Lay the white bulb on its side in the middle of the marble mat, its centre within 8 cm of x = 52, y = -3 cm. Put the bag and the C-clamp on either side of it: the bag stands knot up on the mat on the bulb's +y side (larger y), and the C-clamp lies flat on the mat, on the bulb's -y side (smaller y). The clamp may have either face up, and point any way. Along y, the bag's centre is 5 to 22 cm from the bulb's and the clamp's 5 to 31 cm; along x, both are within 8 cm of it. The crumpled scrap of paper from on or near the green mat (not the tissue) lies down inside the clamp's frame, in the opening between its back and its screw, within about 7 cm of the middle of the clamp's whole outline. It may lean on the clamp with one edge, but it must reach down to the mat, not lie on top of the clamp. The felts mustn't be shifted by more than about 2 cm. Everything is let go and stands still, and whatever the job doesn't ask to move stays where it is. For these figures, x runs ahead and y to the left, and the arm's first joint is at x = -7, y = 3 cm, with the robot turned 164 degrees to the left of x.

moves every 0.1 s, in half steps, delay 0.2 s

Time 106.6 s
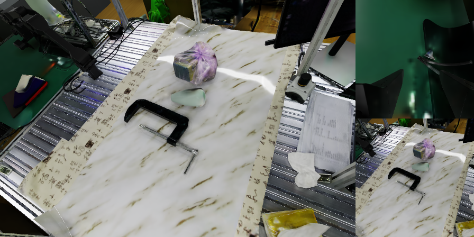C557 R234657522472593522551495586041

R496508500515466486500
R494510502518466487500
R494510502518466487500
R496510500515466486500
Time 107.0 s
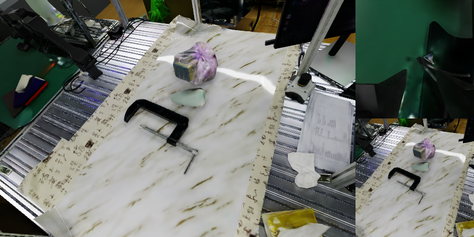C557 R233659523475594524528483594040

R496510500515466486500
R495508503515466486500
R495508503515466486500
R494508502515466486500
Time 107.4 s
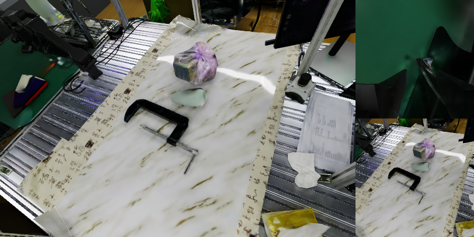C557 R232660523476593527506473596040

R494508502516466485500
R494506502516466485500
R495508503515466486500
R496506500509478492500
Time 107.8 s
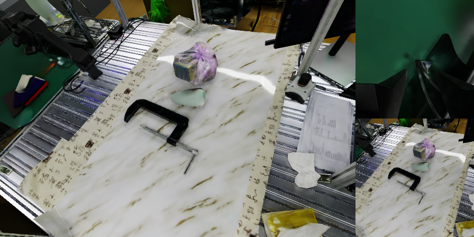C557 R231662523478592532477463590040

R498508501509480492500
R497508502512476490500
R496504500509478492500
R497504502509478492500
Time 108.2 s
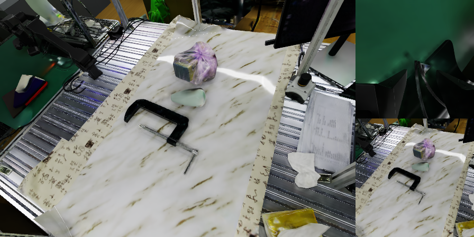C557 R231664524478591534459459582040

R497508502512474490500
R498508501511480491500
R498504501511480491500
R496504500511474491500
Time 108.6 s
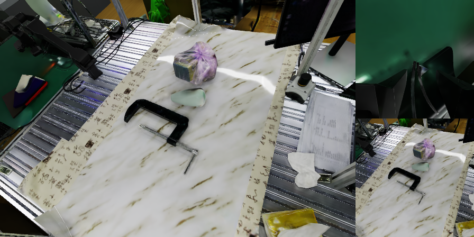C557 R230665524477590536445457572040

R498506501509478492500
R496506500511478491500
R497506502512476490500
R498504501509478492500
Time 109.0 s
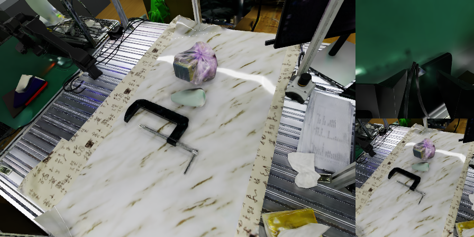C557 R229666524476589539431457558040

R500504500504490495500
hold
hold
hold
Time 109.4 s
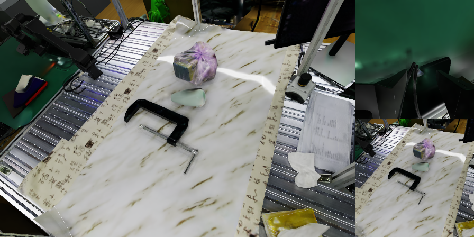C557 R229667524476588540423457547040

hold
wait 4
R504500502496496500481
R507502507492492503481
R507504507492488503493
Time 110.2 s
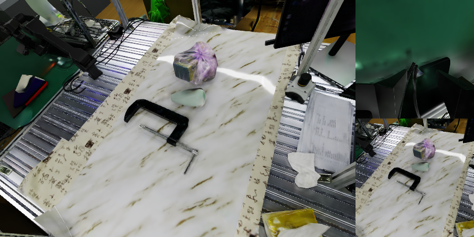C557 R229667524476588540423458547034

R506504506494488502508
R506504506493490500500
R508504505493492500500
R505502504496494500500
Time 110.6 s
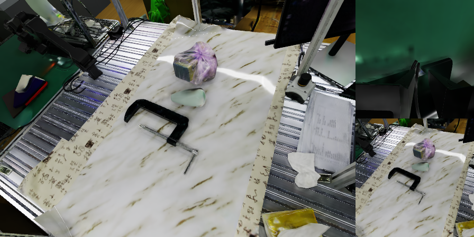C557 R230667525472590534420459544019

R504502502496494500500
R503500505494492502500
R505502504494490502500
R507504507494490502500
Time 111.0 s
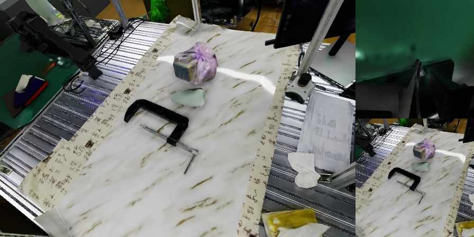C557 R231668526470591528418460542019

R508506505493490500500
R506502506494490502500
R506502506494490502500
R504504502496494500500
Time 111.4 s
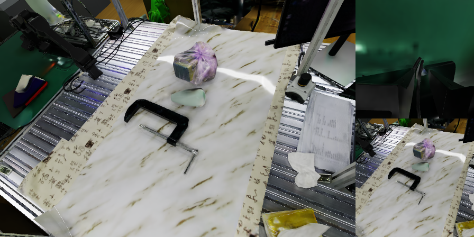C557 R232668527468592522416462538019

hold
hold
hold
hold
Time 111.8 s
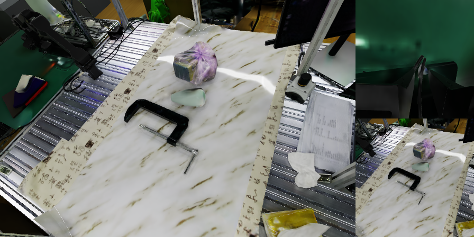C557 R233669528467592518415462536019

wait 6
R497500502501500502500
R494500506503500505500
R495504508
R496502505502500503500
R497504502
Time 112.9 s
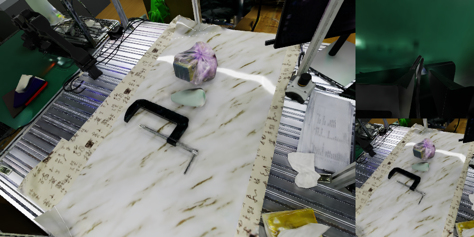C557 R232669528465592520416460536019

R498508501
R498510501
R497510502
R498510504
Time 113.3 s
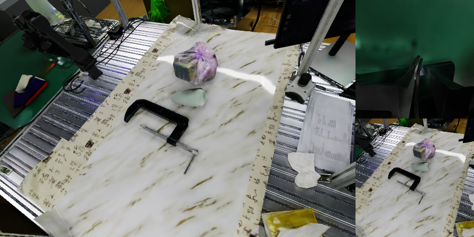C557 R232669529464591520416459535019

R497508502
R498508504
R499508503
R498506501
